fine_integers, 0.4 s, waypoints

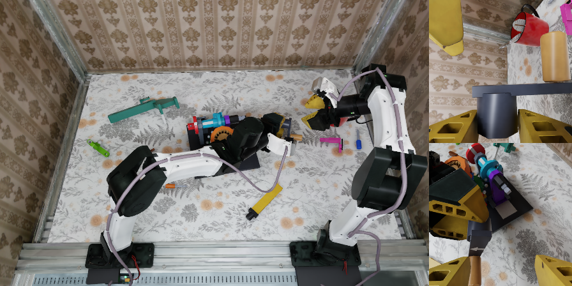R 351 -254 244, 25 78 -58, 94 -35 -6, 50. L 340 -183 203, 63 -73 -26, -39 -2 -92, 28. Camera -161 0 965, 50 2 -87, 0 -100 -2
35101,-25368,24436,-19708,-13286,-9692,5019,34006,-18267,20268,-11322,20188,-17456,2765

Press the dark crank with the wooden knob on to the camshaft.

35039,-25445,24381,-19668,-13317,-9554,4962,35402,-19272,21868,-8389,18769,-18638,0
